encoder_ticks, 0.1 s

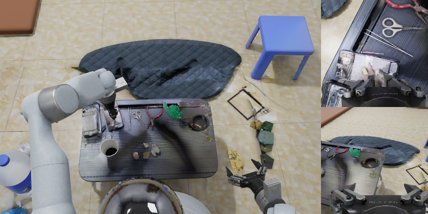R joints -120 74 72 135 20 -32 -36, 296 -335 450, 78 20 -59, 25 -97 0, 102. L joints -34 -81 127 -60 -95 34 33, 581 168 306, 0 0 -100, -88 -48 0, 20. Camera -40 -24 1542, 47 -2 -88, -4 -100 0
681,2895,2864,3587,2280,1686,1639,102,1656,1124,3489,1366,968,2429,2422,20

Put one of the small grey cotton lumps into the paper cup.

681,2895,2864,3587,2280,1686,1639,102,1618,1135,3447,1297,806,2528,2280,28
